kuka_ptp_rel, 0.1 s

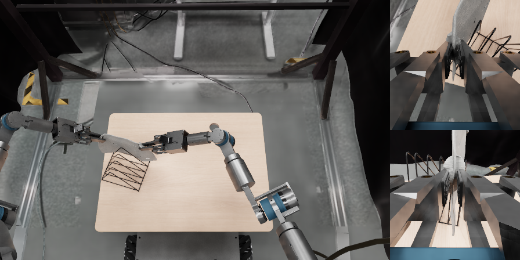R joints 153 -103 -115 -21 76 64 -82, 553 180 213, 8 86 -50, 100 -9 0, 9. L joints -136 -51 134 -55 89 -73 -102, 590 363 215, 15 -56 -81, -97 -26 0, 9. Camera 71 -50 1419, 42 1 -91, 0 -100 -1

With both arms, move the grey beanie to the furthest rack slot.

R: PTP_REL {A1 0.01, A2 -0.12, A3 0.11, A4 1.02, A5 0.28, A6 -0.25, A7 -1.04}
R: GRIP(3.7)
L: PTP_REL {A1 0.37, A2 -0.15, A3 -0.01, A4 0.15, A5 0.04, A6 0.32, A7 0.23}
L: GRIP(2.8)
